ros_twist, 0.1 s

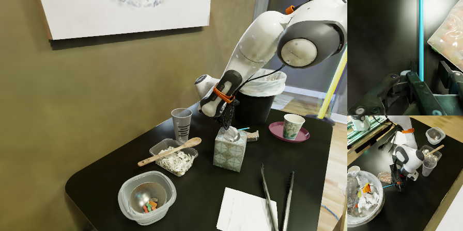R 606 -183 19, -27 -41 -87, -87 50 3, 36. Camera 213 624 562, 62 -63 -46, -72 -69 -3

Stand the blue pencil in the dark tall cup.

twist: {linear: {x: 0.000, y: 0.000, z: 0.000}, angular: {x: 0.00, y: 0.00, z: 0.00}}
gripper: {position: 0.036}
